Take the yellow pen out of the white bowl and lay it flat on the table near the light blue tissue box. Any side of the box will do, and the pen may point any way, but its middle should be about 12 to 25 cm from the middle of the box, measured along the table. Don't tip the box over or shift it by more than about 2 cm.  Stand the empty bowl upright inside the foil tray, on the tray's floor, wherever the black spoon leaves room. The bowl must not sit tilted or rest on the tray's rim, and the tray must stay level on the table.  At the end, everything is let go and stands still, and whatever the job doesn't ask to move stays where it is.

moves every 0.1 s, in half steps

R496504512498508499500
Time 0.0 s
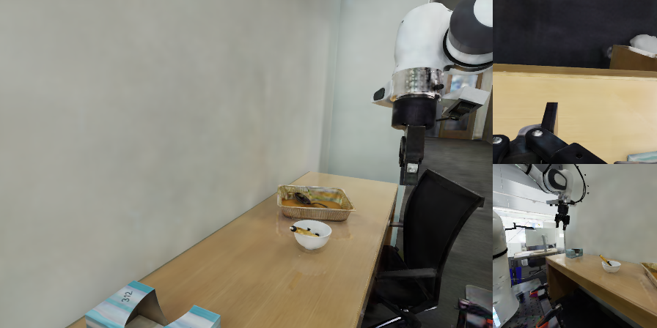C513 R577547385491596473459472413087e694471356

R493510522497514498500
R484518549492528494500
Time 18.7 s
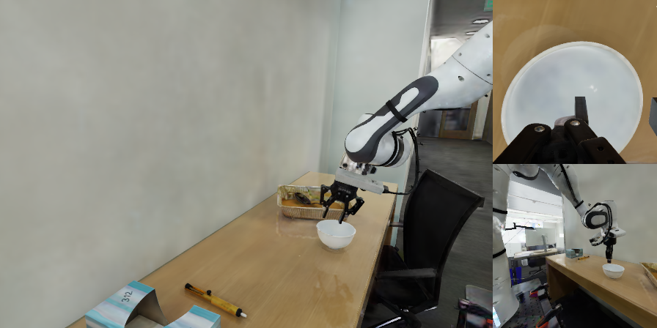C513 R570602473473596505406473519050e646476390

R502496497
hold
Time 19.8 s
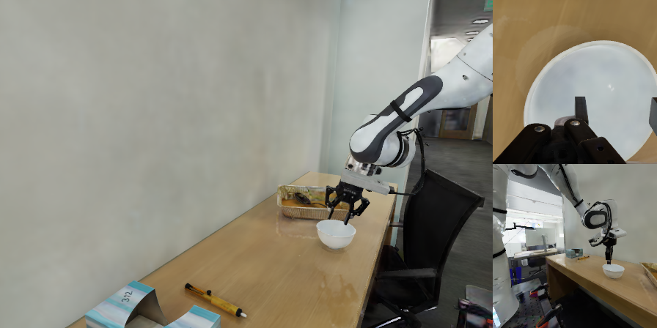C513 R576603472474596504406473520050e648475389

R606510505
R609512504
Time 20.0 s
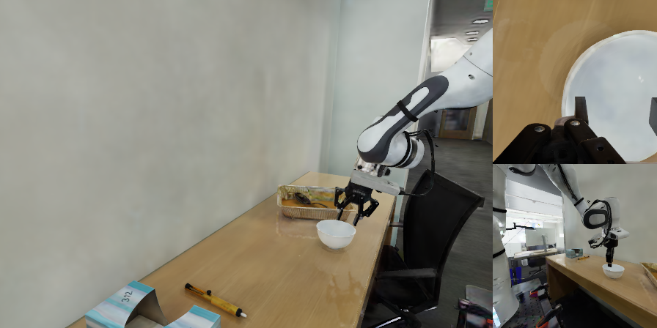C513 R584604473474596504406474520050e651474389

R574528503
R537544501
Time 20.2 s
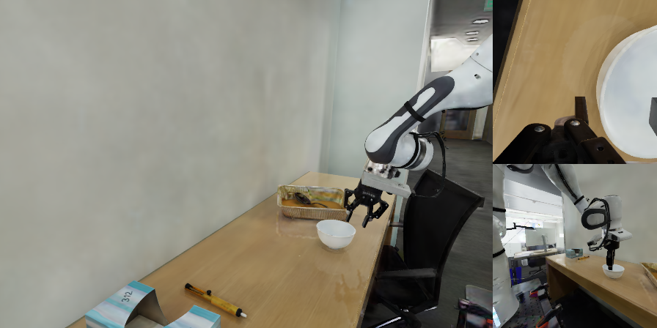C513 R590606473473596504406473520050e653473388

R508548503
R491550508
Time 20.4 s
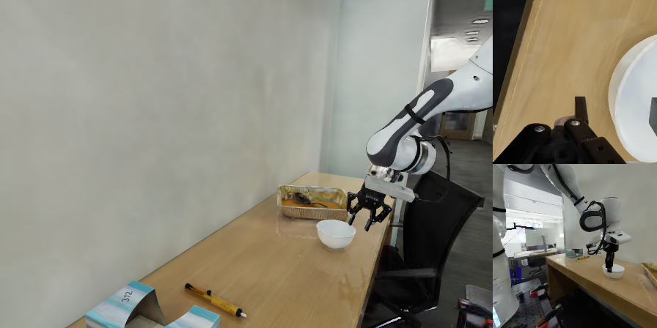C513 R591608472472596503406472520050e653474389

R486544514
R486538517
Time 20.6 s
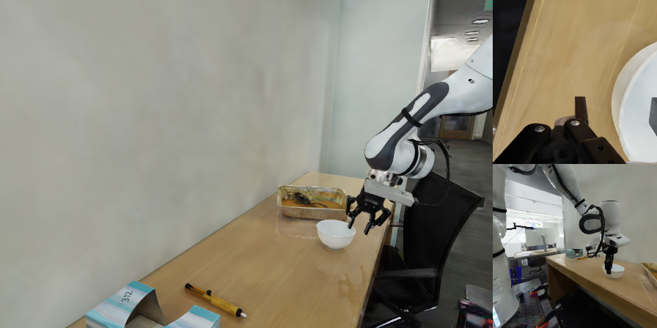C513 R591611471472596504406472520050e651474390

R490528520
R490520523
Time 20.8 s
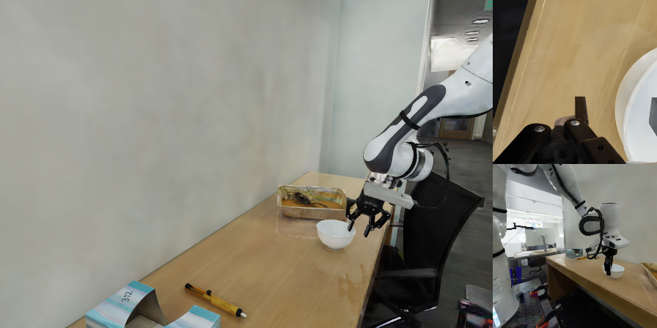C513 R591612471473596504406473520050e650475390

R490512523
R490510523
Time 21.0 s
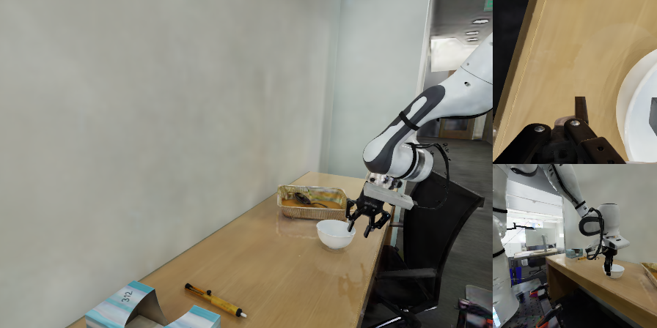C513 R591613471473596504406473520050e650475390

R490510523
R490510523
